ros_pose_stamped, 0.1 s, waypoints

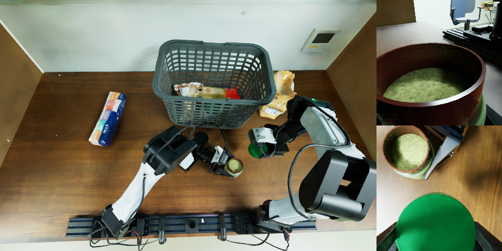R 249 -261 127, -5 41 -91, 99 12 -1, 66. L 196 -180 35, -48 -87 -5, -88 48 1, 63. Camera -18 27 802, 48 -2 -88, -2 -100 2
right_pose: {position: {x: 0.2485, y: -0.2612, z: 0.1273}, orientation: {x: -0.651, y: -0.730, z: -0.137, w: 0.159}}
right_gripper: {position: 0.0663}
left_pose: {position: {x: 0.1965, y: -0.1798, z: 0.0345}, orientation: {x: 0.372, y: -0.621, z: 0.347, w: 0.596}}
left_gripper: {position: 0.0626}

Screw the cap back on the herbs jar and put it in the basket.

right_pose: {position: {x: 0.2313, y: -0.2410, z: 0.1223}, orientation: {x: -0.650, y: -0.731, z: -0.136, w: 0.158}}
right_gripper: {position: 0.0499}
left_pose: {position: {x: 0.1969, y: -0.1801, z: 0.0348}, orientation: {x: 0.376, y: -0.619, z: 0.348, w: 0.595}}
left_gripper: {position: 0.0455}
